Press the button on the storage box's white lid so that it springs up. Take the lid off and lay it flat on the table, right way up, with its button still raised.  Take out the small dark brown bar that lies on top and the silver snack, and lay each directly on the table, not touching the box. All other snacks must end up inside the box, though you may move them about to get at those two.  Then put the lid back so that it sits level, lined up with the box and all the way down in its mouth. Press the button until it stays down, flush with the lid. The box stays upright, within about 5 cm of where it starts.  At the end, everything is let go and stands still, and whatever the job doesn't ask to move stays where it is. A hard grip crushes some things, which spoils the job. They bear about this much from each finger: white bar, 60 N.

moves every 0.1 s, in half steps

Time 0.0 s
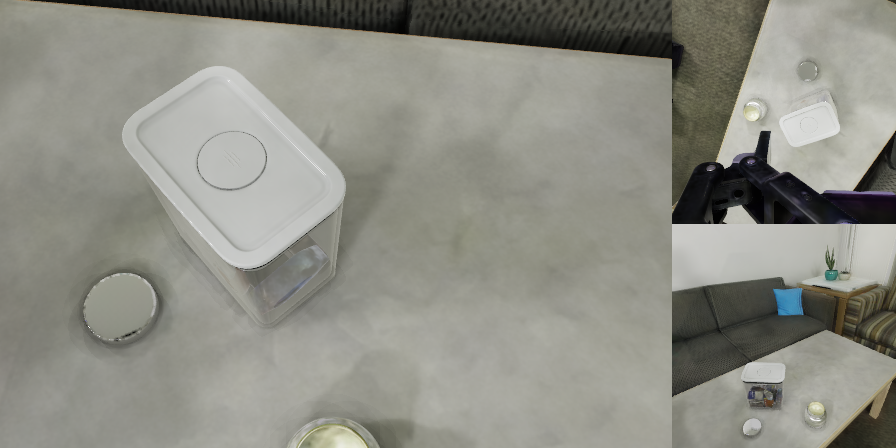C563 R434496317505598481477520595087e322391296

R514526500502496502460
R528552500502492502460
R530554500502492502460
R540570497504488501460
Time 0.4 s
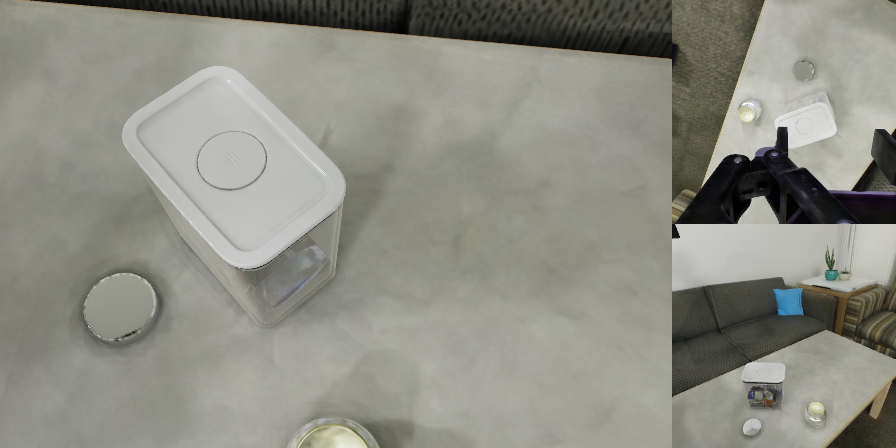C563 R435501318504598482476518595060e326391297

R547578492504486501460
R555584489504484501460
R547570490502486500460
R551572491502486500467
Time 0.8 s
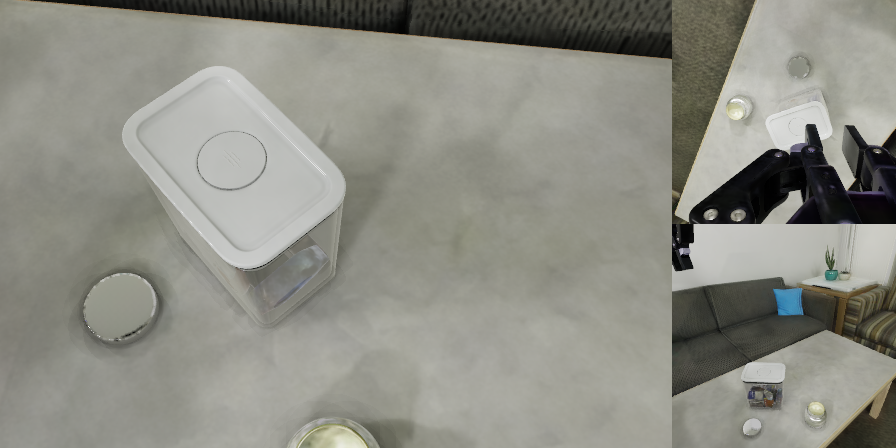C563 R440512318504599485471516594024e336391297

R556572493502484500478
R562578494504482499488
R554564493504486501500
R556570493504486501500
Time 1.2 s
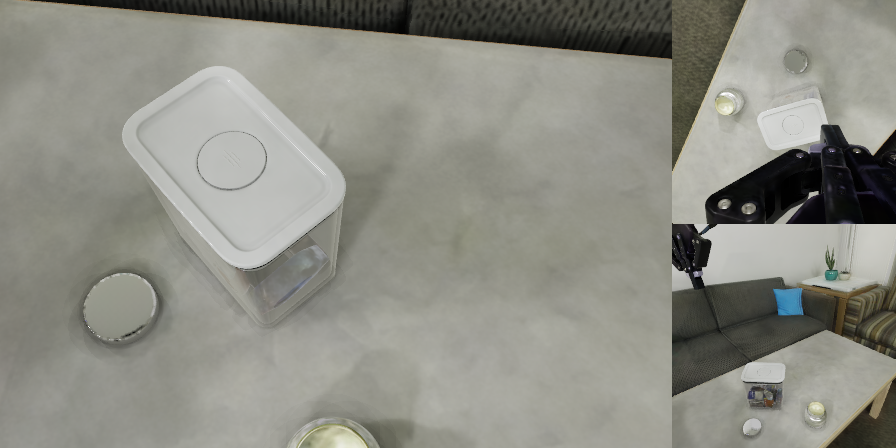C563 R446523317504599487465513593001e348393298

R560572494504484499500
R564580496504482499500
R556568495502486500498
R558572494502486500498
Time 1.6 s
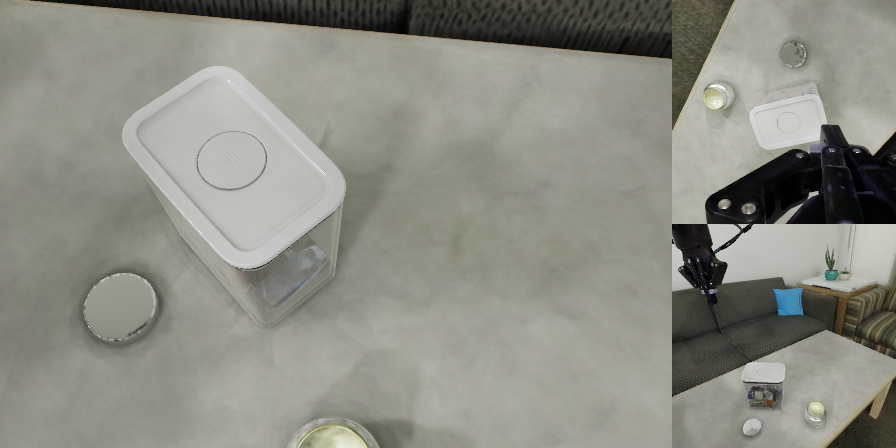C563 R451534317503599489460511591001e360396298

R560576494504484499498
R564582496504482499498
R556568493504484499498
R558572494502486500498
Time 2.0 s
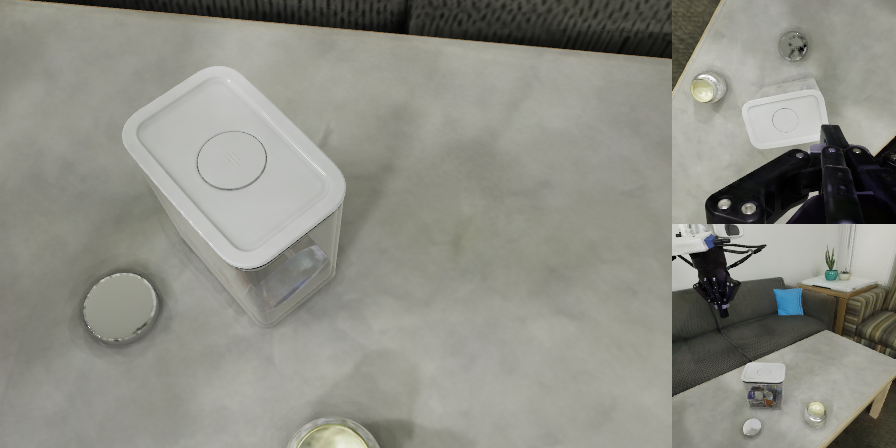C563 R457545317502600492455508589001e371402297

R560576494504484499498
R564582496504482499498
R558570494504486499498
R559574492504486499498
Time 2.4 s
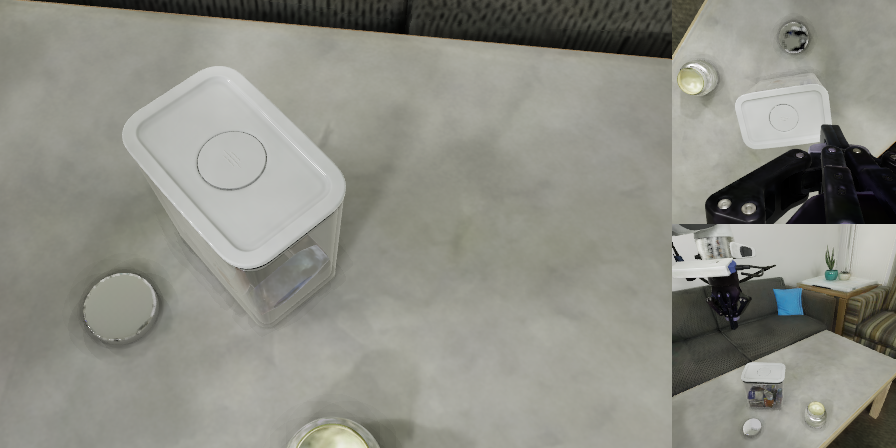C563 R462554317501600494451506587001e381408297

R562578494504484497498
R564584494504482497498
R556572495502484498498
R558576494502484500498
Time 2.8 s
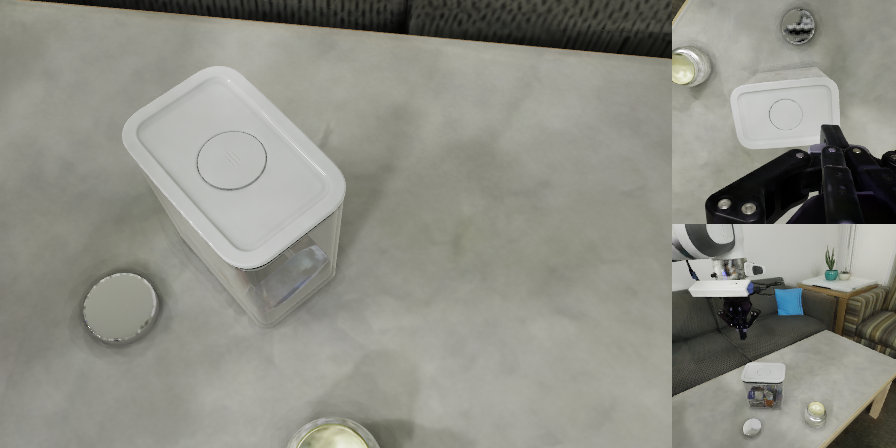C563 R469566317500600496445503584001e391418296

R560578496504484497498
R566584495504484497498
R558572494504486497498
R554578495504486497498
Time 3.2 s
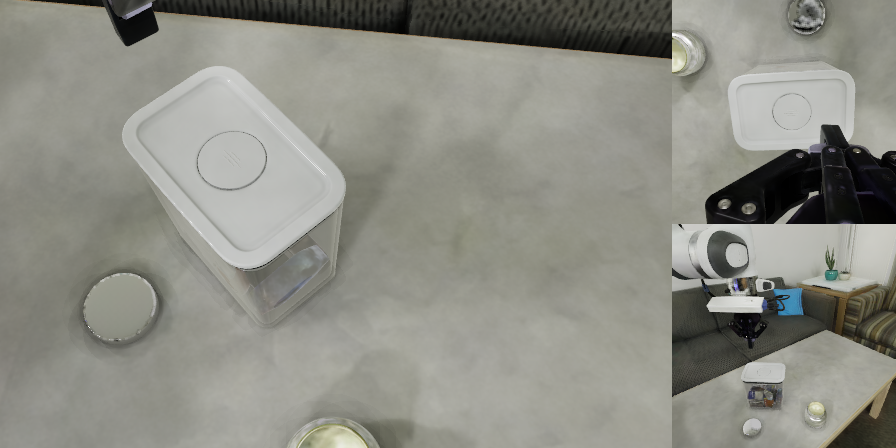C563 R474575317499600498441501581001e398426295

R548578496504486497498
R544576498504486497498
R542568498504488497498
R536554501503490496498
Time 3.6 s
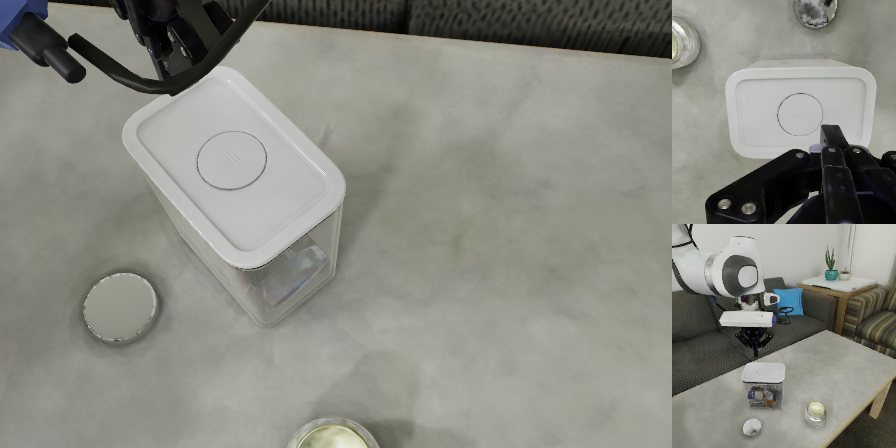C563 R478587316498600499438500578001e404437294

R532544500503492496498
R526536501501494496498
R522530499501494496498
R518524500501494496498
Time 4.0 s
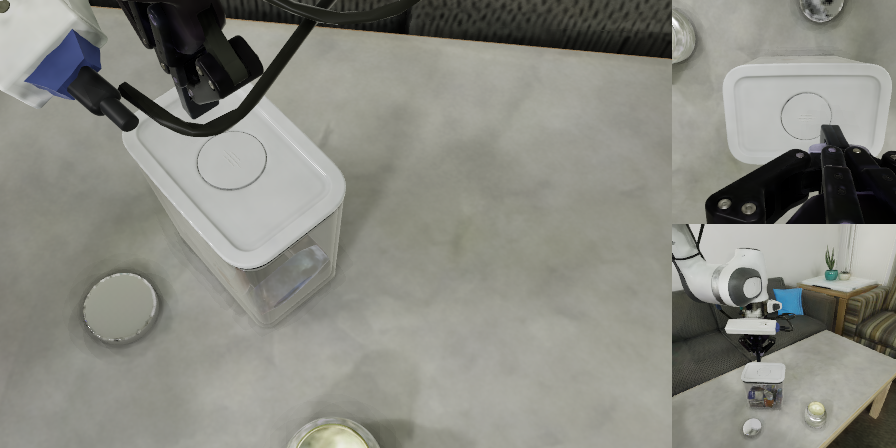C563 R480593316498600500437499578001e406442294

R518522500501494496498
R516520500499494496498
R516520498499496496498
R516520498499496494498
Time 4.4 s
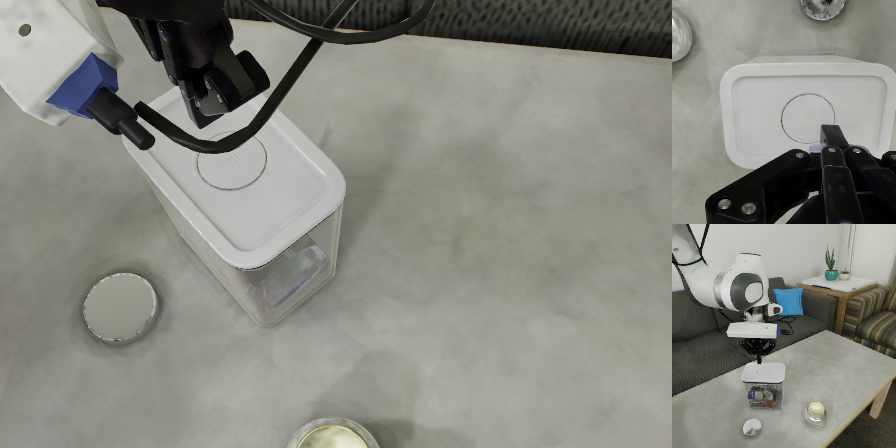C563 R480596317498600500437499578001e407445294

R514514498499496494498
R514510498499496494498
R514504496499496496498
R514502496499496496498
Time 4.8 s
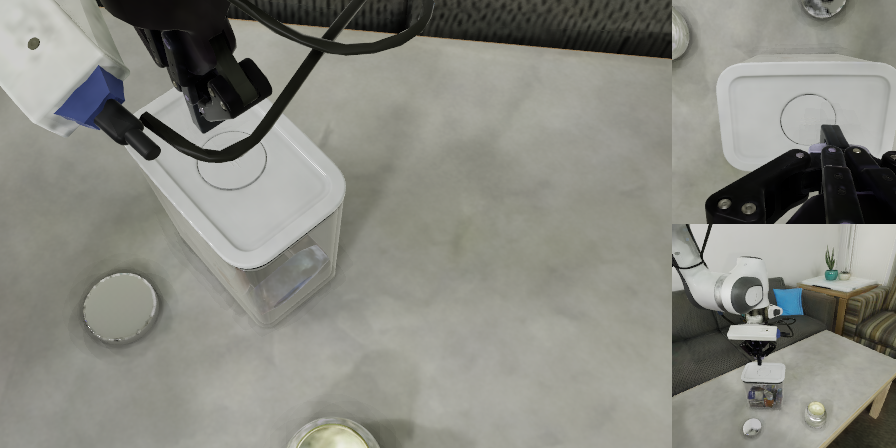C563 R480597317498600500437499578001e407446294

R514500496499496496498
R511500494499496496498
R509502495
R505502495
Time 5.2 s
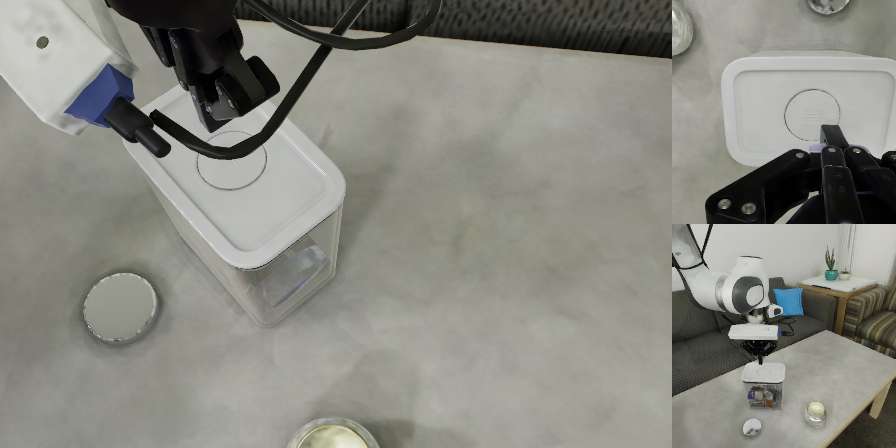C563 R482597317499600500436499577001e407446294

R503502496
hold
hold
hold
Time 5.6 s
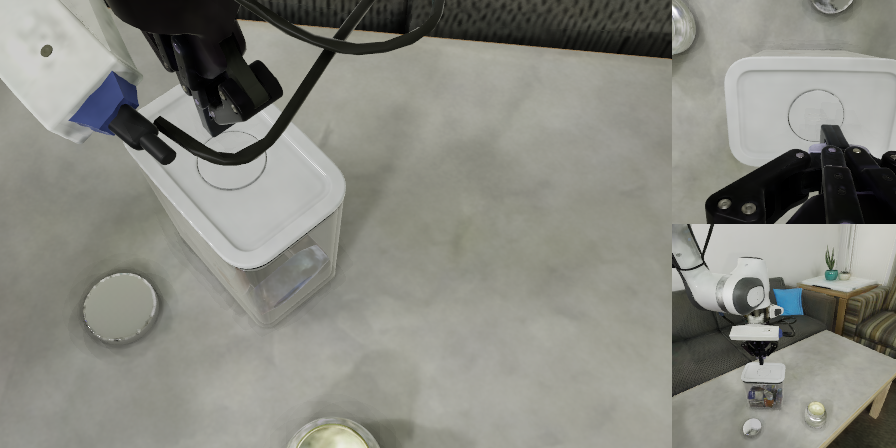C563 R482597316500600500436500576001e408447293

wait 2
R502520498
R505536493
R505540493
R507542495
R508540497
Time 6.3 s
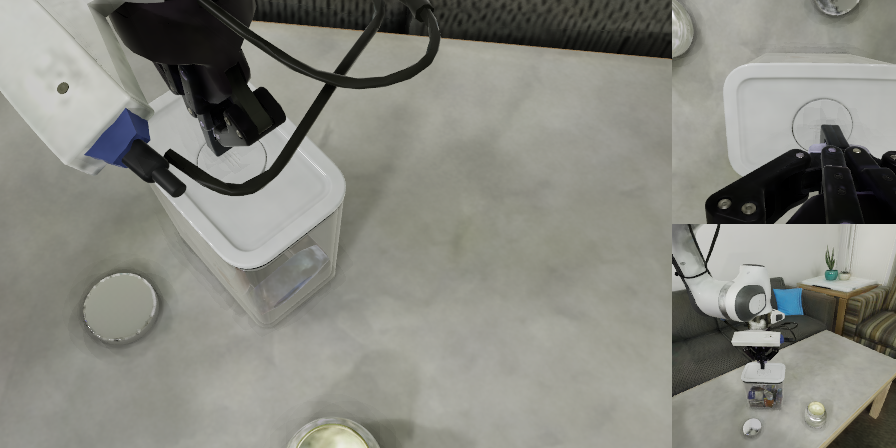C563 R482602315500600500436500576001e409451293

R508528499
R508526501
R506522501
R504518501
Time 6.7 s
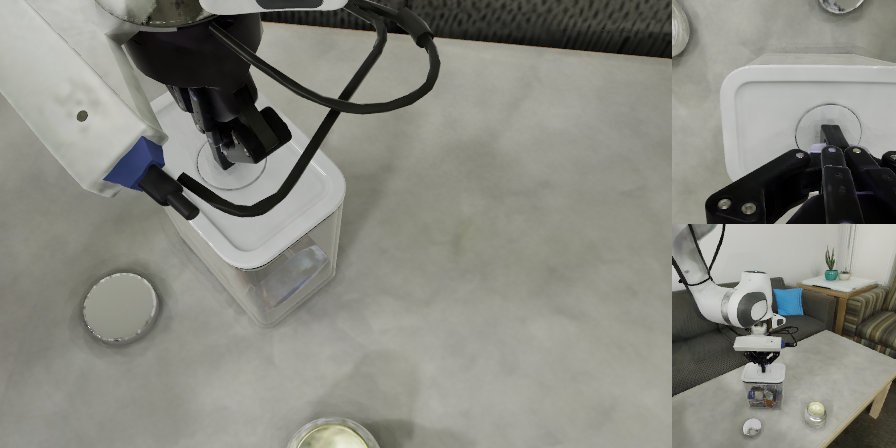C563 R483606315500600501436499576001e410454293

R504518501
R502518502
R502522502
R500528500
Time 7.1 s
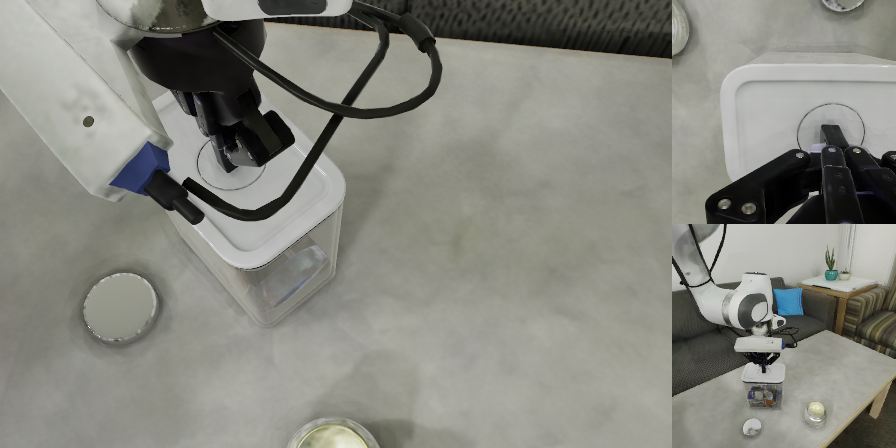C563 R483607315500600501436500577001e410455293

R500528500
R500528500
R498528500
R498528500
R498528500
R498528500
R498528500
R498528500
R498528500
R494502501
R492476501
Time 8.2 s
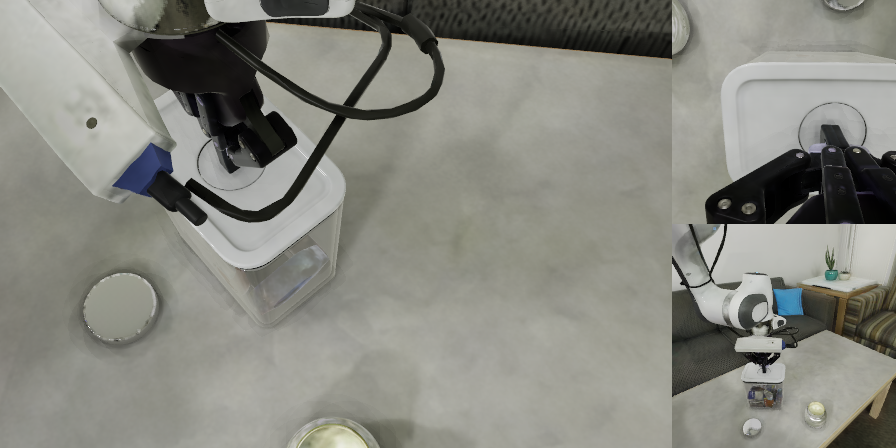C563 R483607315500600501436500577001e410455293

R492468501
R490460501
R486462502498500502540
R482468500498500502540
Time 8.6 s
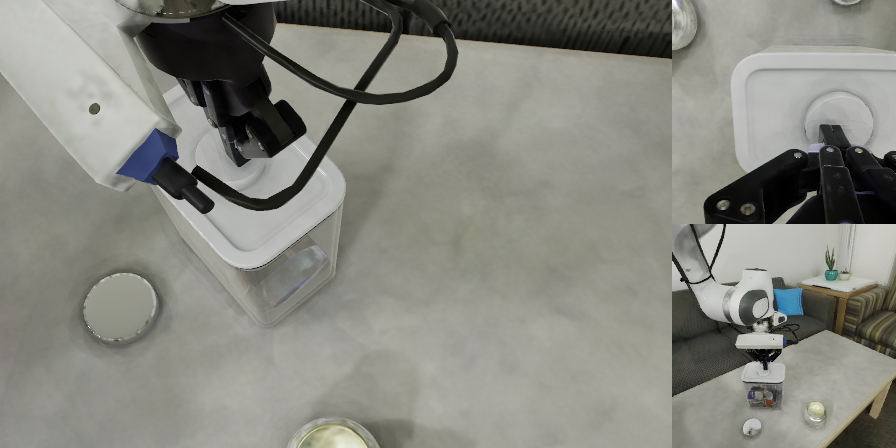C563 R485604315502600500436501576008e410454293

R478476501499500504540
R476484501499500504540
R476494501499500504540
R478500501499500504535
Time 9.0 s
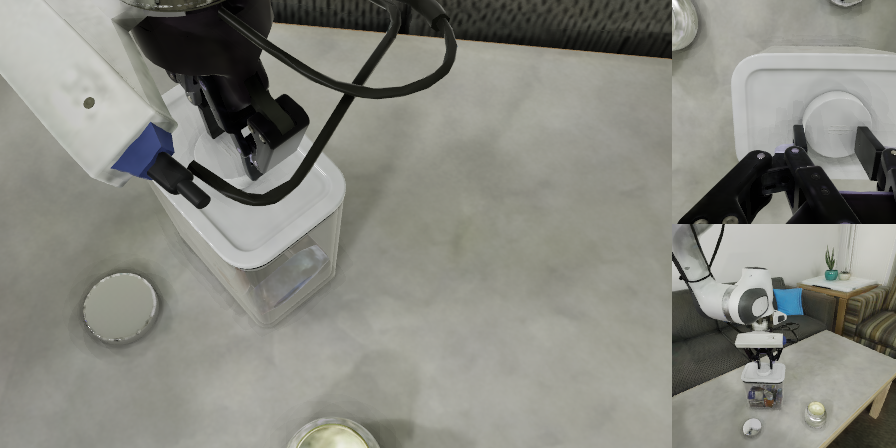C563 R485603315501600500435501576047e409453293

R480512501499500504525
R482524502499500504515
R484528502498500502506
R490530501
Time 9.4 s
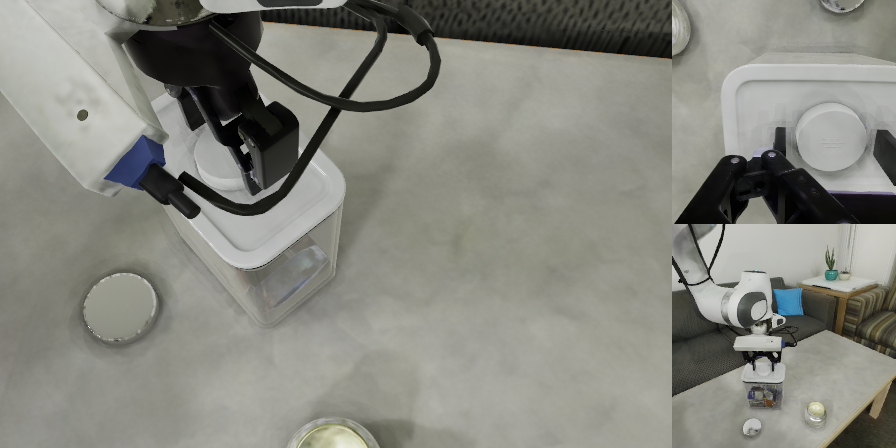C563 R483606315500600500435500576067e410454293

R498520500
R502512502
R504504501498500500460
R502502502498500500460
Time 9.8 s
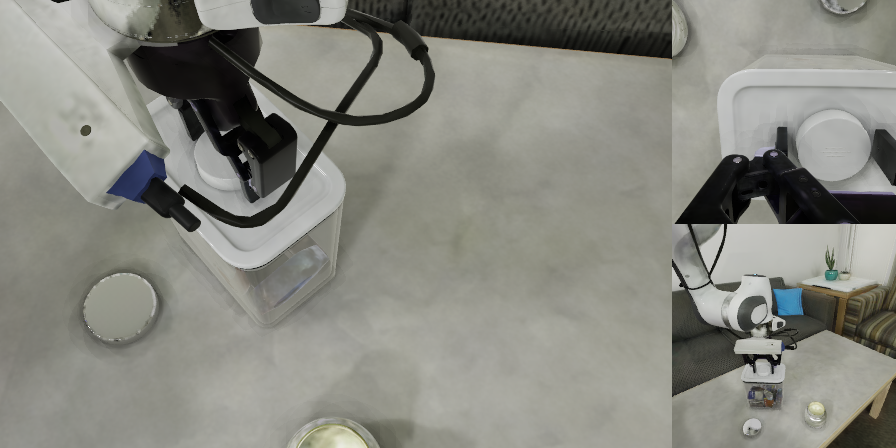C563 R483608315500600500435500576060e410456293

R501502504498500500460
R491504505498500502460
R490504503498500502460
R490504503498500502460
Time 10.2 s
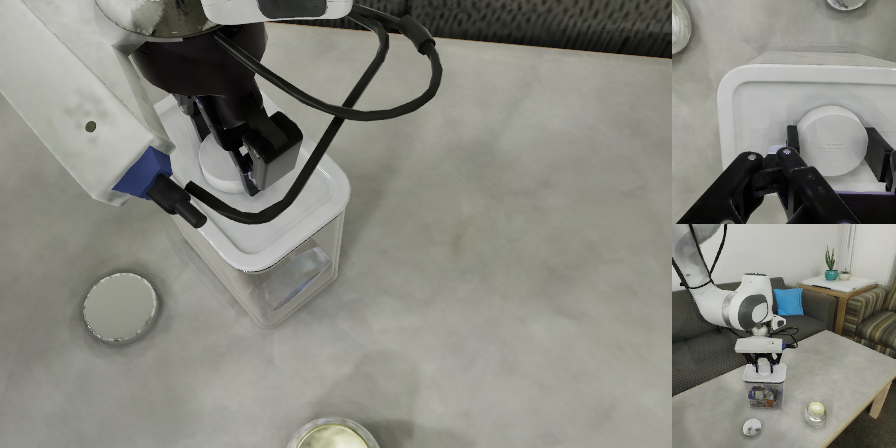C563 R484607315501600500435500576051e410455293

R490504503498500502460
R490504503
R490504503
R490504503
R490504503
R488480504
R486454504
R485422506
R485390508
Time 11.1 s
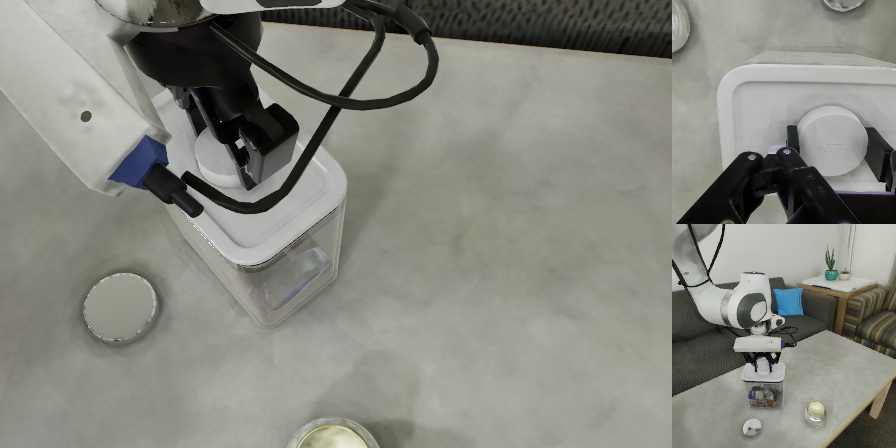C563 R483605316501600500434501575051e409453294

R471392528
R450408549
R430430568499504504490
R419452577499506504490
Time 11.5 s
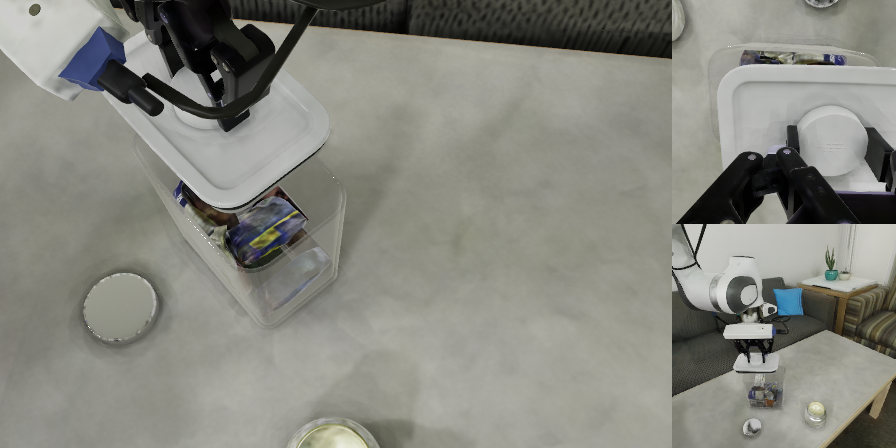C563 R479596323500600500433500575051e407445297

R422462579500506502490
R429466574
R451468545500506498490
R455466540500506498490
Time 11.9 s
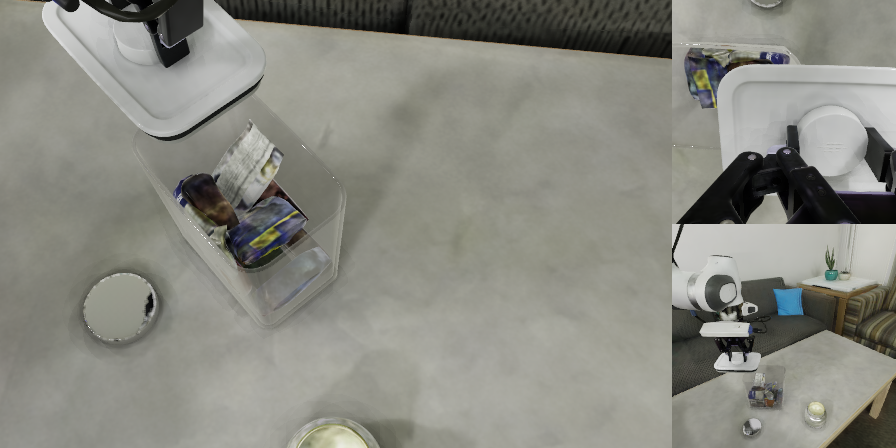C563 R468596335498600500433499575051e405441304

R457466542499506496490
R451466553499506496490
R461466541497506496490
R458470546497504496490
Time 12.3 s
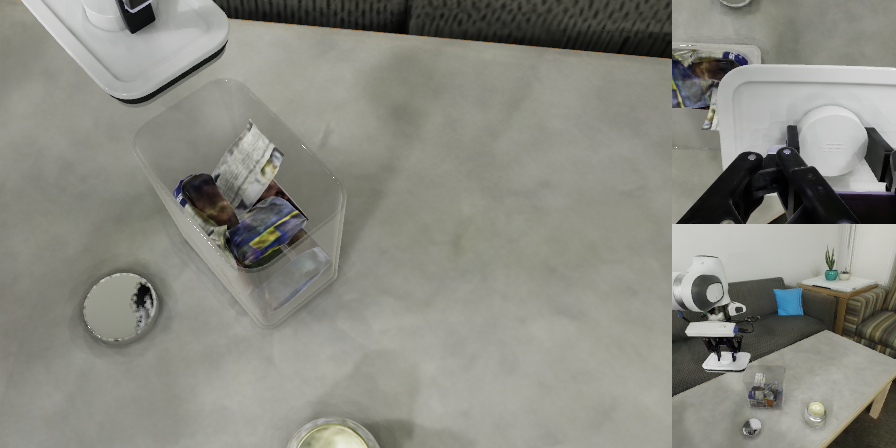C563 R462596343498600500434498575051e403440308

R456476550499504496490
R451480557499506496490
R460508546499506496490
R472534532499506496490
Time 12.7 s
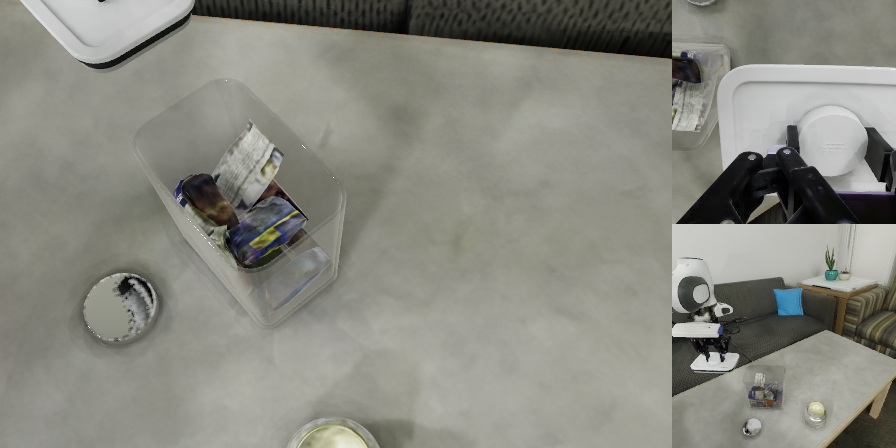C563 R454598352498600500434499575051e402440315

R485556520499506496490
R499576508499506496490
R511588505501504496490
R521594505501504496490
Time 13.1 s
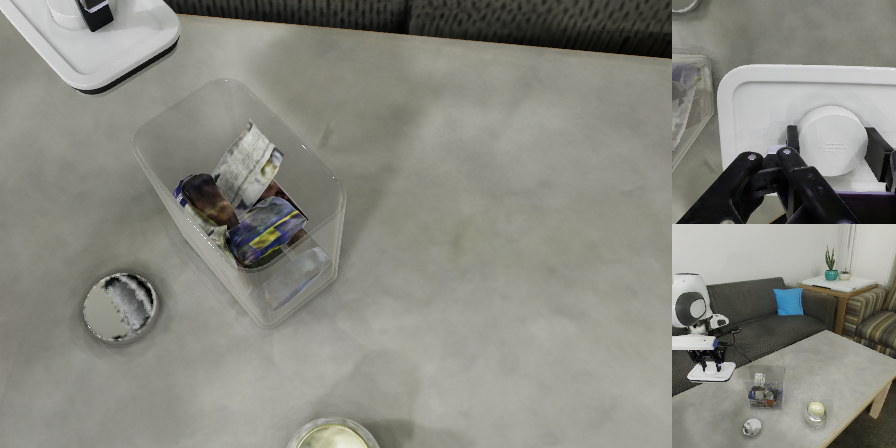C563 R449609353498600499434499575051e403447319

R525568507501504494490
R527568508501506494490
R526572511501504494490
R526576511501504496490
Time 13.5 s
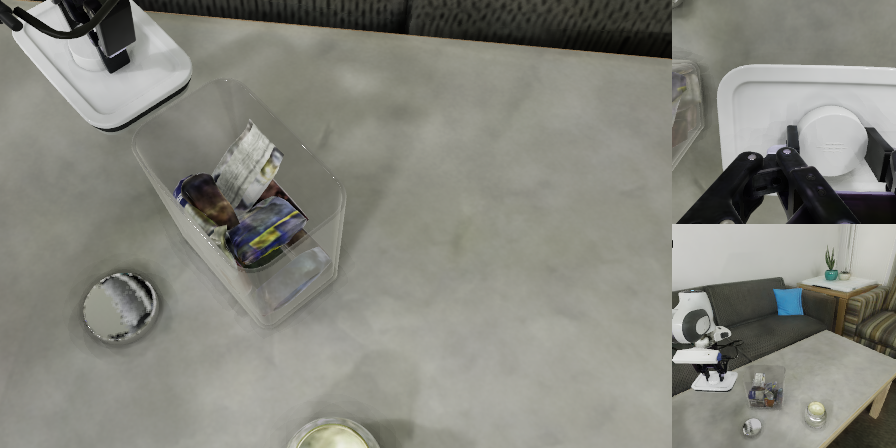C563 R450621353498600499434499575051e405458321

R524560511501506496490
R525558509503506496490
R525550509503506494490
R525544509501504494490
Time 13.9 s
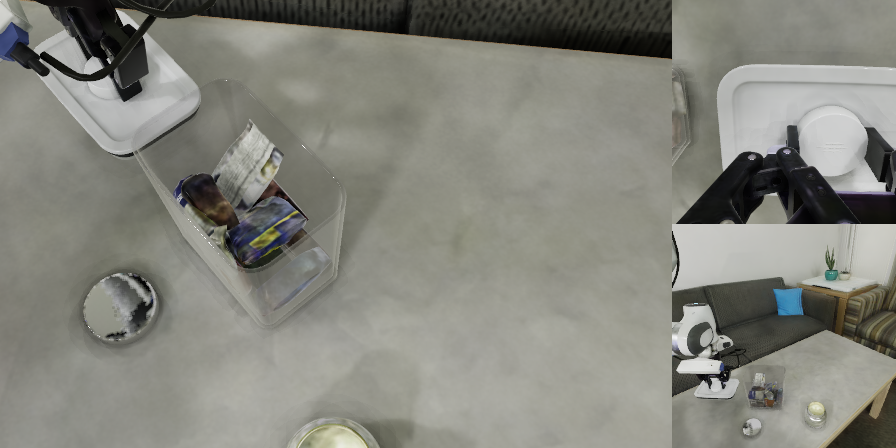C563 R450630353498600499434499575051e406467322

R523532509501504494490
R524526511501504496490
R524520511501504496490
R523516509501506496490
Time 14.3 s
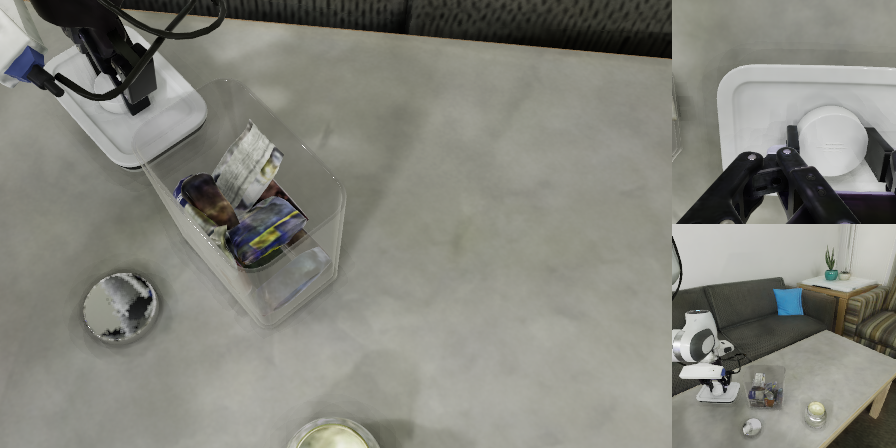C563 R450636353498600499434500575051e406473322

R521510507501504496490
R519508508501504496490
R517508506501504496490
R517510506
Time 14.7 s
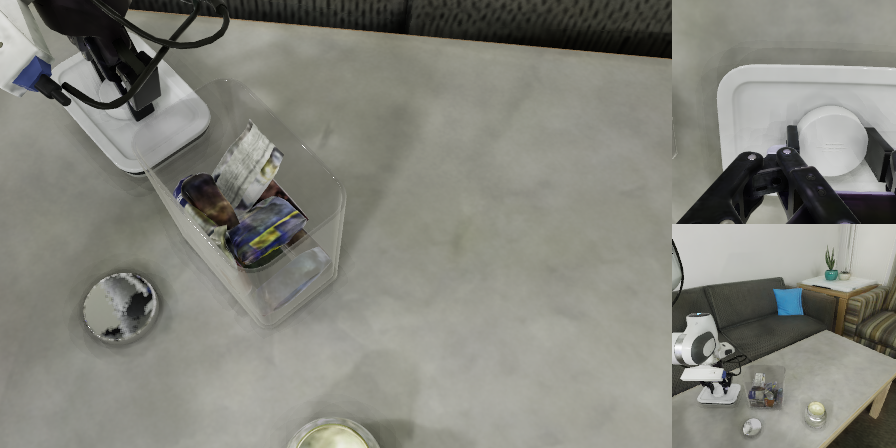C563 R450638353498600499434500575051e406475322

R519510506501504496490
R519506508501504496490
R519500508501504496490
R519498508501504496490
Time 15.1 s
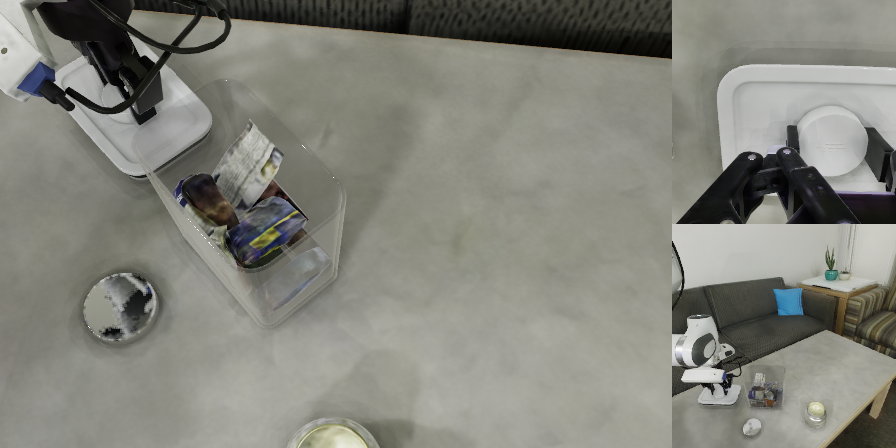C563 R451639353499600499434500575051e406477322

R517498506
R517498504
R515498504
R515498504
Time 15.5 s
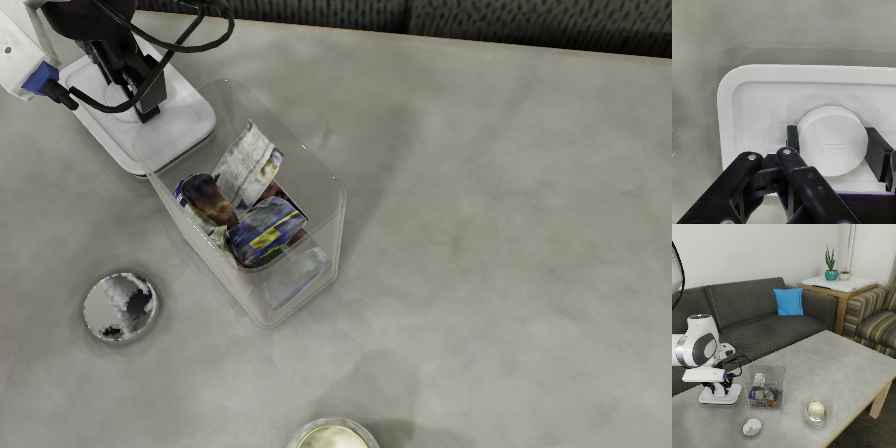C563 R452639353500600499434500575051e406477322

R508498503
R504498501
hold
hold
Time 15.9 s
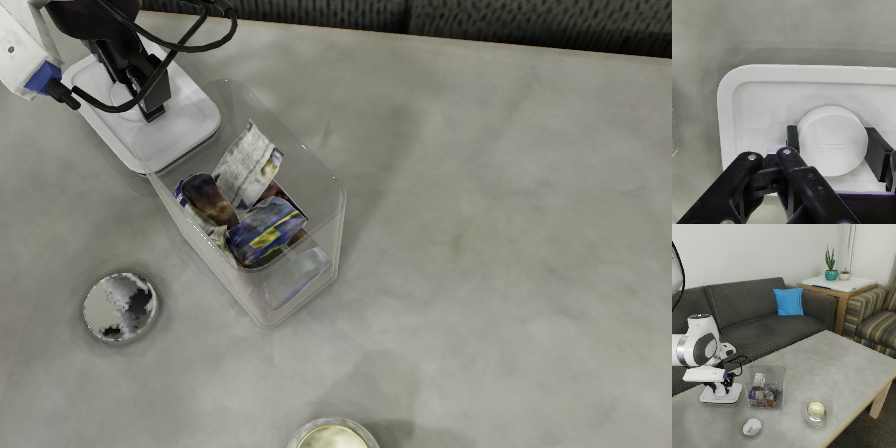C563 R453639354500600500435501576051e406478322

hold
R500498500500500502514
R500498500500500502512
R500498500500500502512
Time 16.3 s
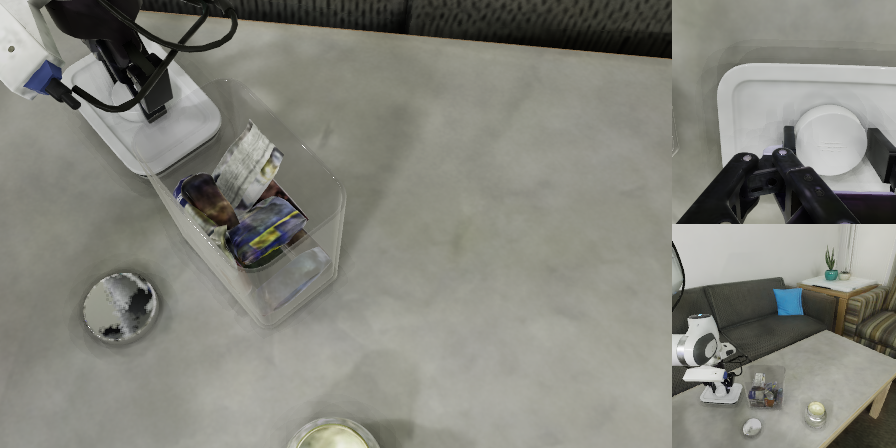C563 R453639354501600500435501576060e406478322

R498498500500500502507
R496498499
R496498499
R496498499
R496498499
R496498499
R496498499
R496498499
R494468501
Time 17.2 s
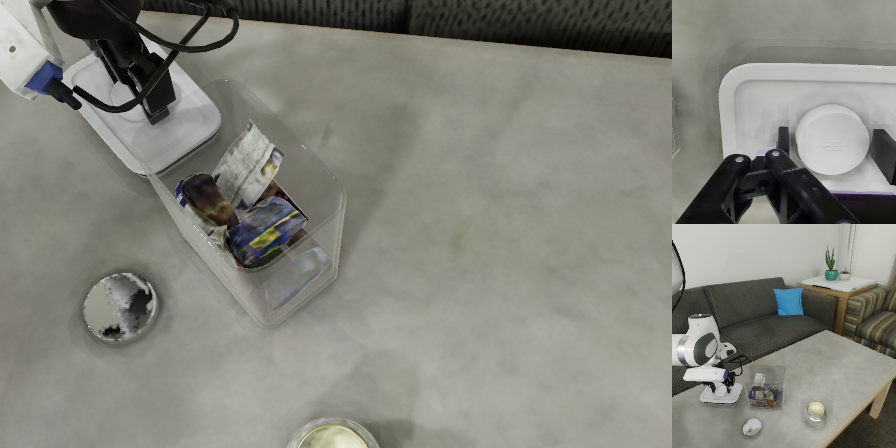C563 R453639354500600500435500576063e406477322

R496436501
R496392499500500500486
R495354493500500502486
R494330487498500502488
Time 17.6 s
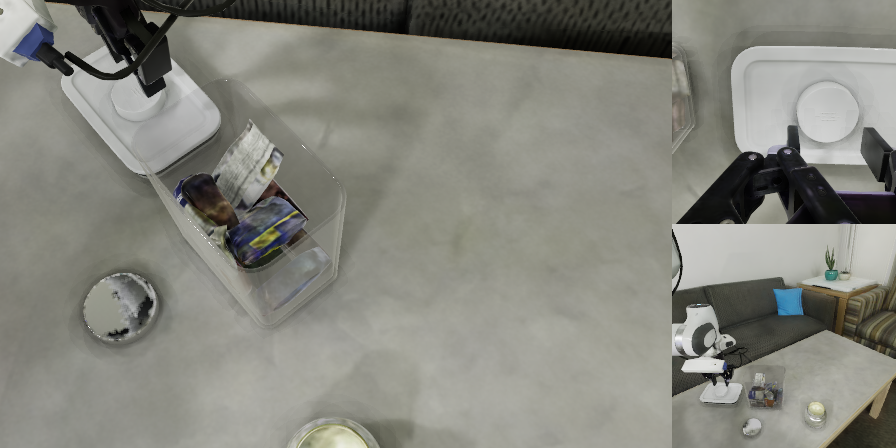C563 R455628355501600501436500577050e406467321

R491320479
R497326460498498502460
R503334445498498502460
R512378426498496502460
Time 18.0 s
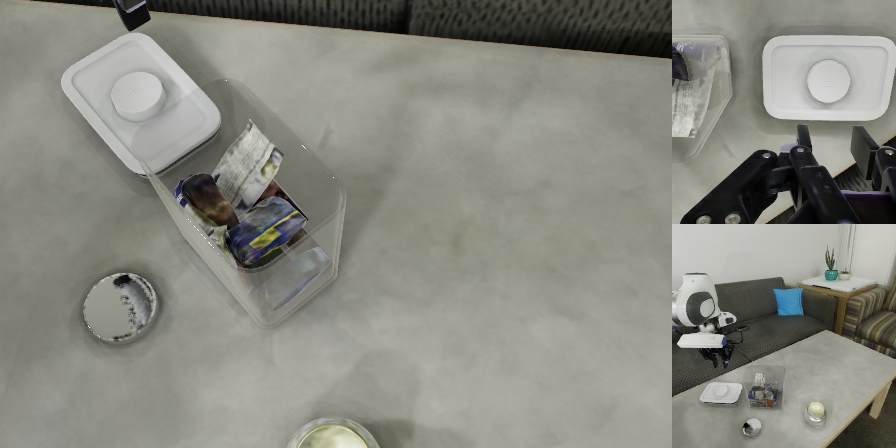C563 R459605351501600500437501577031e404448316

R521420413498496502465
R528454409500496502476
R518480437500496502486
R523496445
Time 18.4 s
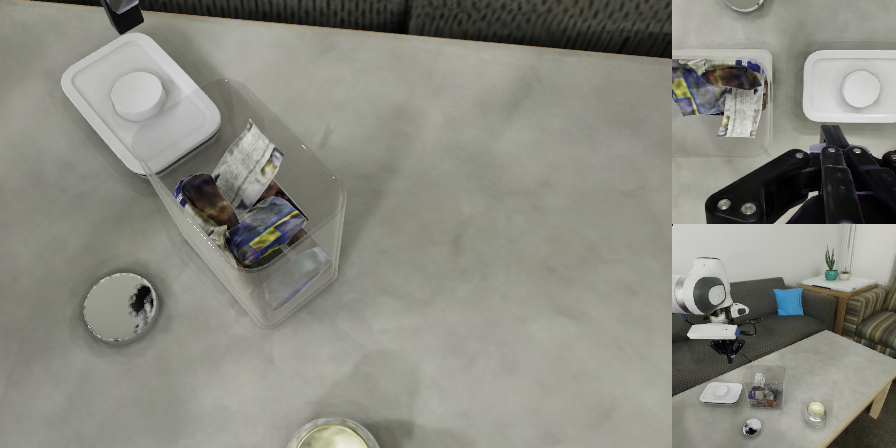C563 R464597338500600500437500578002e404440307

R531502445
R542506438
R540506452
R548510449
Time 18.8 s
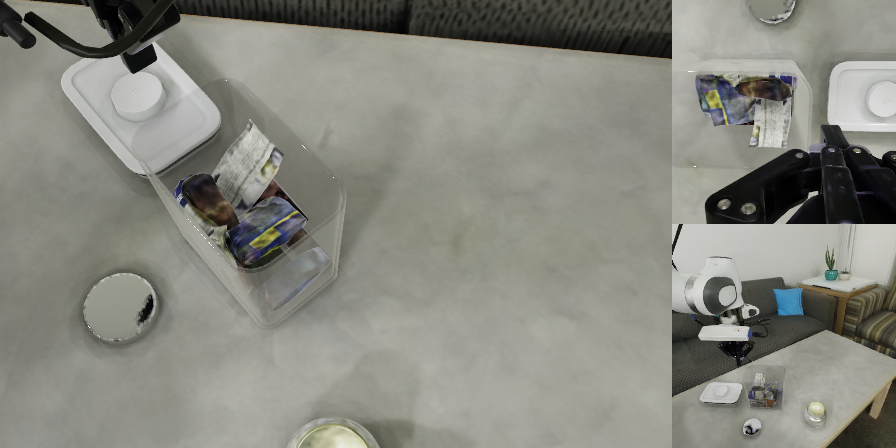C563 R468597329499600499437500577002e405440302

R546516454
R547518456
R545520460
R540518468
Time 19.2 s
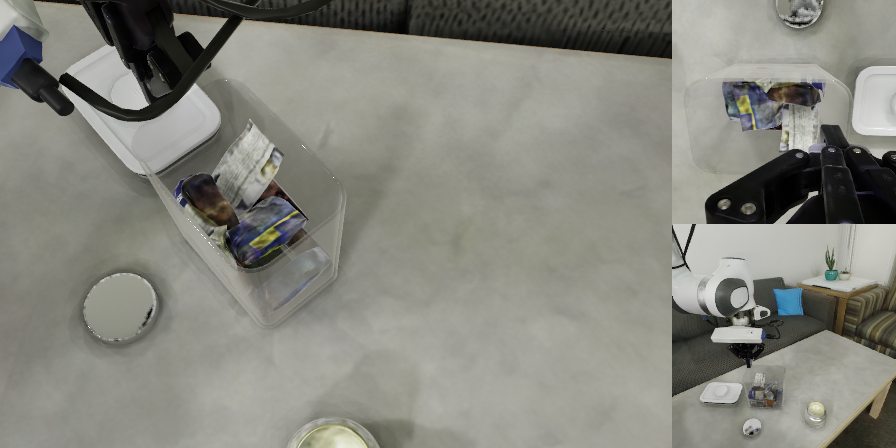C563 R472597321499600499437500577002e406442297

R529524478
R520526485
R515528490
R511528492
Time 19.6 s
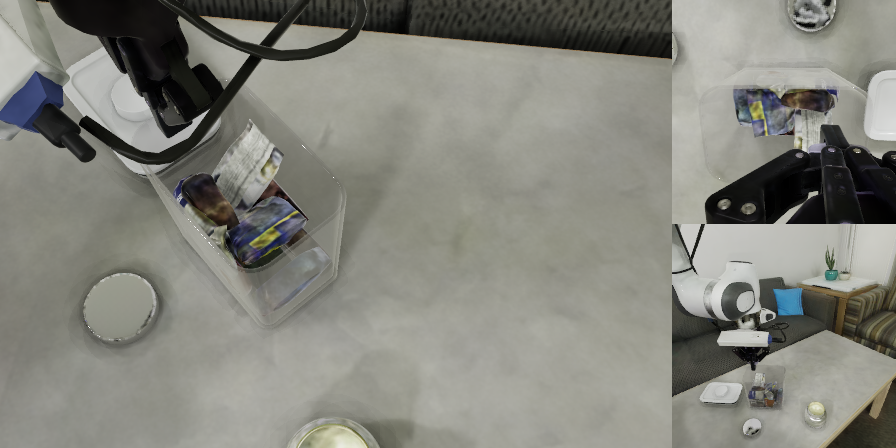C563 R474600317499600500437500577002e407445295

R513526492
R513526490
R515524490
R515520492
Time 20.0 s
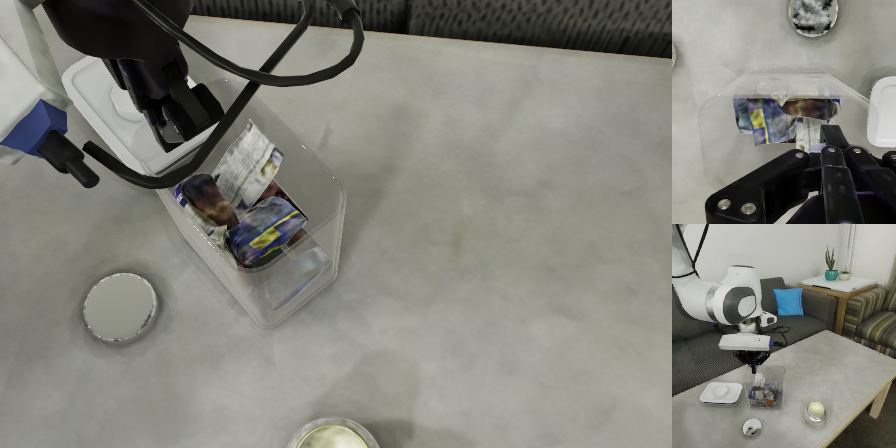C563 R473602316498600500437499577002e407446294

R518516496501496496498
R518512500501496496498
R518510502501496496498
R516510502501496496498
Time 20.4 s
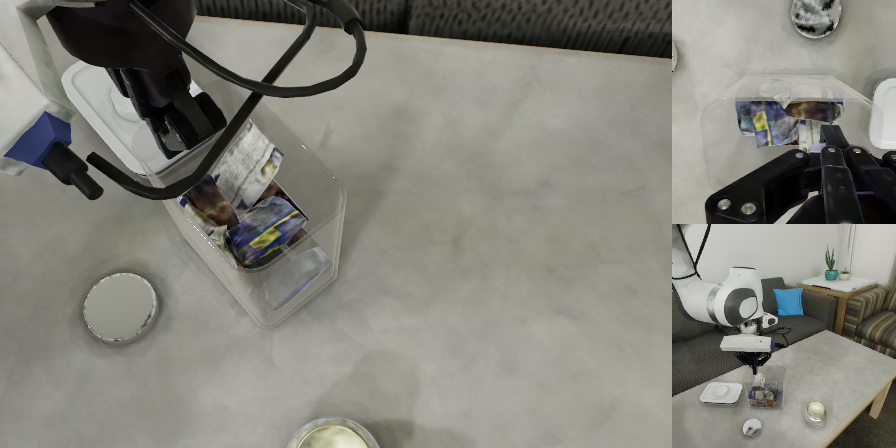C563 R473603315498600500437499577002e408447294

R514510502501496496498
R512510502
R510508503
R508504503
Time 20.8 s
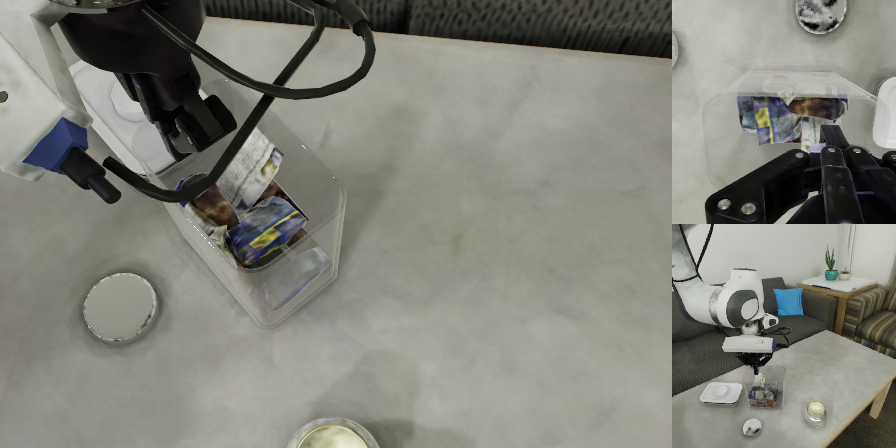C563 R475604315499600500436499576002e408448293

R504502501
hold
hold
hold
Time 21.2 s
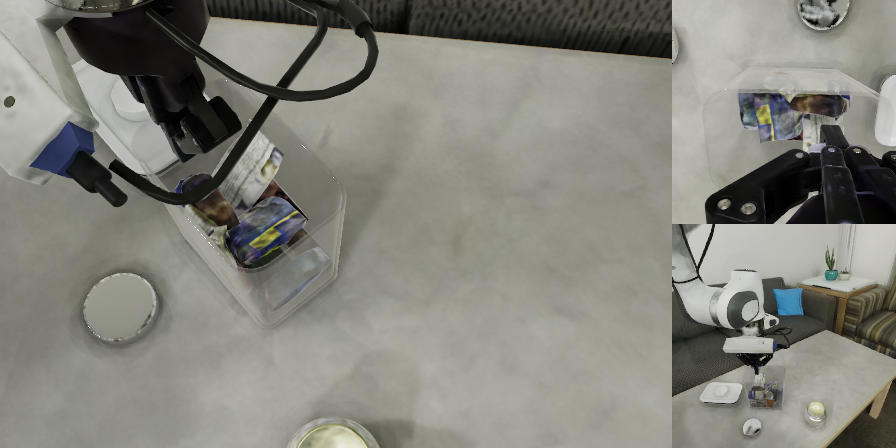C563 R475604316500600500435500576002e409450293

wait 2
R496526503
R495552505
R497552504
R501562504
R504560503
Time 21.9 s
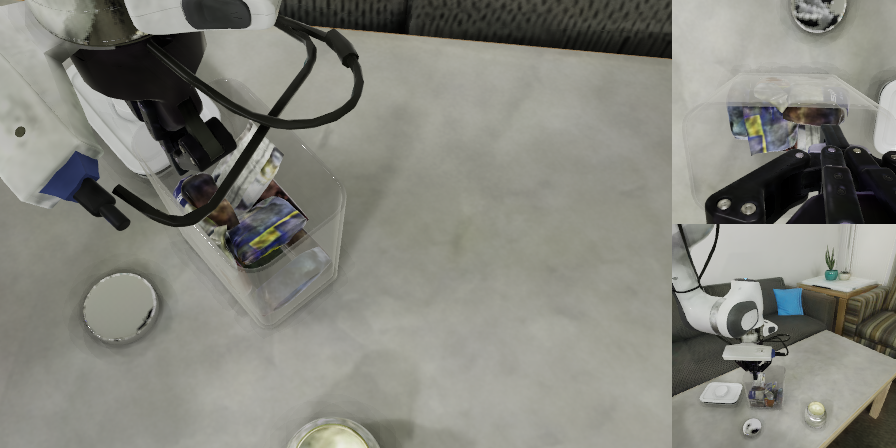C563 R474611317499600502435498576002e410454293

R508556503
R508550501
R508538501
R510532497
